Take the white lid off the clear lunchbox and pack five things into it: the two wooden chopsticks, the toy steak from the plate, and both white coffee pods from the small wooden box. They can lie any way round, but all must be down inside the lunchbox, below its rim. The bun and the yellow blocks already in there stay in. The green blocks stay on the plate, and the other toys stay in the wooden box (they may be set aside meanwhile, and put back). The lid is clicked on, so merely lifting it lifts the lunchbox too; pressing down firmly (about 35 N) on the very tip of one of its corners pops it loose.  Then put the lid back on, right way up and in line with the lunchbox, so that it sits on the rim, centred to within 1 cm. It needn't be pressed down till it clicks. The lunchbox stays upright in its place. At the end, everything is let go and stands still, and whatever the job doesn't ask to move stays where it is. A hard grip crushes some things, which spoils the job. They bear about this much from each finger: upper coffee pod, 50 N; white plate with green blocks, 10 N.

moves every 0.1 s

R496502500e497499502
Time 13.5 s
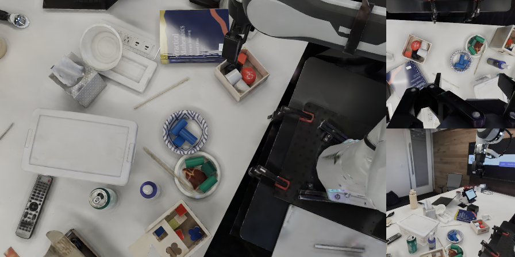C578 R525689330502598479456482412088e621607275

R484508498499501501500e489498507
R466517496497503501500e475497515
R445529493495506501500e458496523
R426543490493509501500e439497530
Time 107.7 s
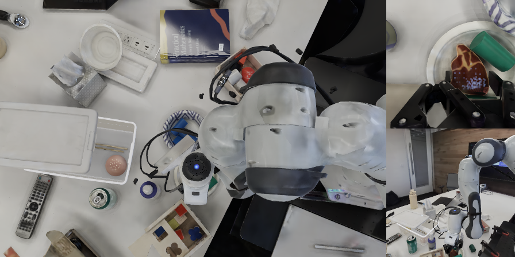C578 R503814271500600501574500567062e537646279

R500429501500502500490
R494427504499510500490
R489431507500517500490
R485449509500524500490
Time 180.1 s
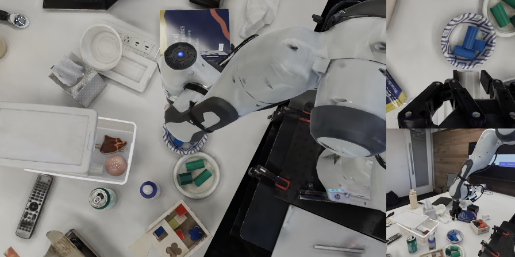C578 R489776319496600492460491409040e559624291

R466500478502495497490
R465500478502495497490
R460498478503494497490
R468499482502496497490
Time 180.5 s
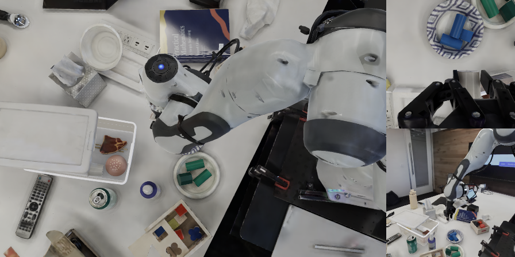C578 R478774312496600493466492406040e556625288

R466500481503495497490
R465500481503495497490
R461499479504494497490
R468501482503496497490
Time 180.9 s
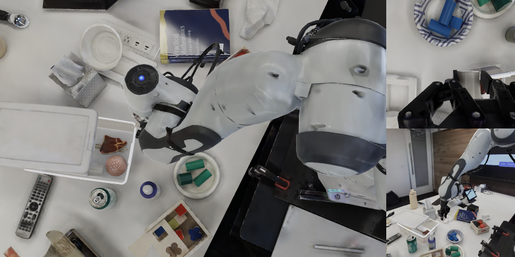C578 R468772306495600494472493404040e552628285

R467501481504495497490
R465501481504495497490
R461500479504494497490
R467501482504496497490
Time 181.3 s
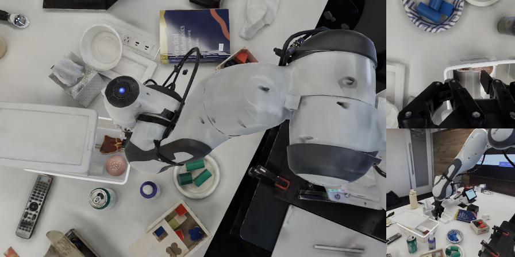C578 R458771300494600495478494403040e549630282

R466502482504495497490
R464503481505495497490
R462503480505495497490
R464513480505495497490
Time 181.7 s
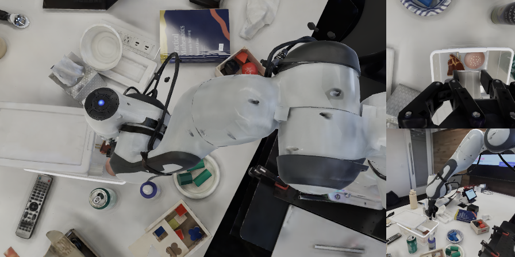C578 R448769294493600497484496401040e545634280

R468522482505496497490
R478535489504497496490
R487543495504499496490
R493548499504500496490
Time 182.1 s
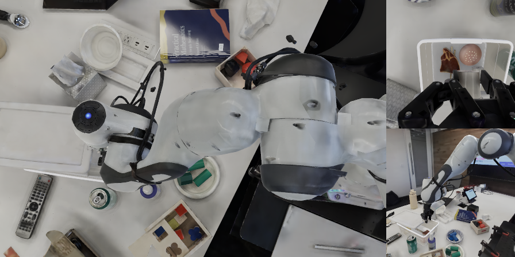C578 R442777291495600497487497401040e540641278

R495549500504500497490
R494549499503500499490
R493547499503500499490
R494543498
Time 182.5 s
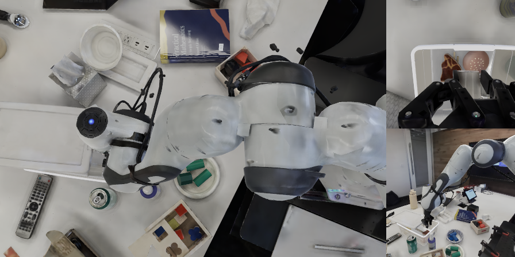C578 R443789291497600498487498401040e535649278

R493538497
R493527496
R492523496
R492519496
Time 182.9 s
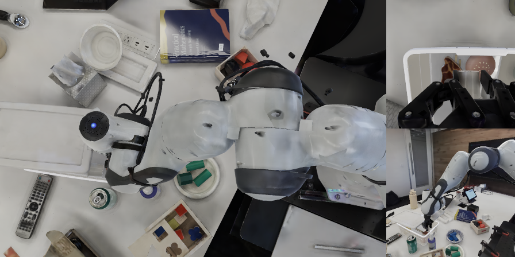C578 R442796292497600499487499401040e532655278

R493518496
R494518496
R494518496
R494518495
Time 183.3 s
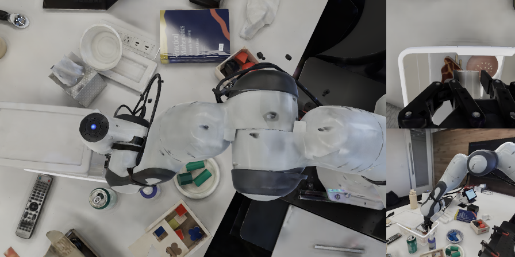C578 R441800292497600499488499401040e531658278

R494518495
R495516495
R495513495
R496510495
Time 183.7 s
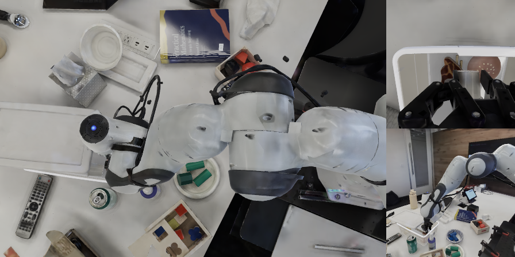C578 R441802292497600500488499401040e530660278

R496508495501501501516
R497507495501501501516
R498507495501501500516
R499507495501501500511
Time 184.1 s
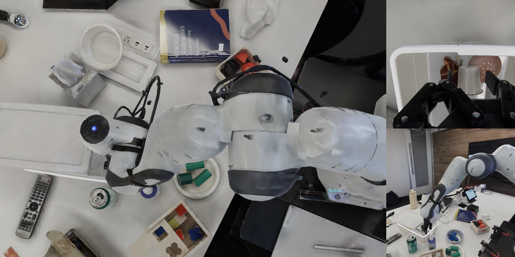C578 R440803292496600500487499401055e530661278

R498505495
R499503497
hold
hold
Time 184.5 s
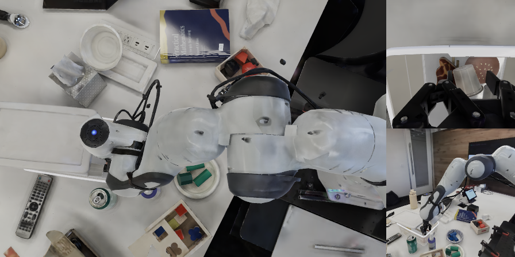C578 R440805290496600500486499401056e529662277

R500498503
R501498503
R501499503
R501499502
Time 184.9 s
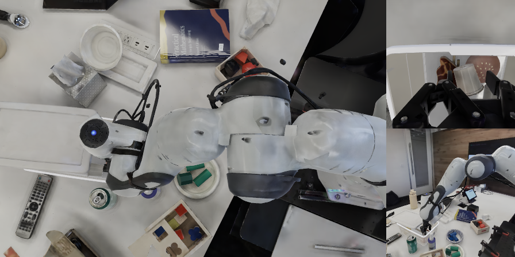C578 R440804290496600500487500401056e529662277

R501499502
hold
hold
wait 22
R501485500
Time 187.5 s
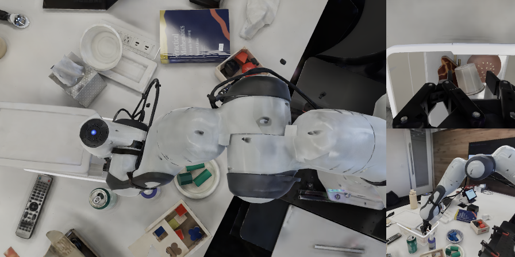C578 R439804291496600501487500401056e529661277

R500470500
R499447500
R500430500
R501423505497503502519
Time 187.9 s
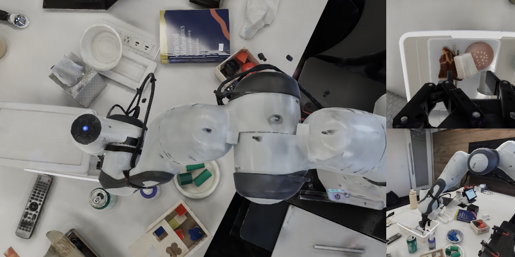C578 R437791291495600501487500401057e532654277

R503423510494505504519
R506443519489510507517
R507463526484513510507
R507482529480514512500
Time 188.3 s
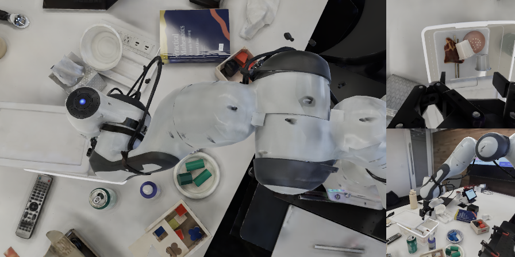C578 R436772297489599493477491403075e539643282

R503493531479514515500
R500497531479514516500
R497497531479514516500
R495495531479514515500
